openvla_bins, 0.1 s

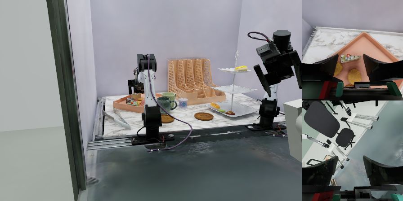R 450 -41 720, -39 58 -71, -73 28 63, 88. L -108 -59 1550, -30 8 95, 95 -10 30, 87. Camera 478, 0 -95 -30

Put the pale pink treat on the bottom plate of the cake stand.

128 128 128 128 128 128 255 128 128 128 128 128 128 255
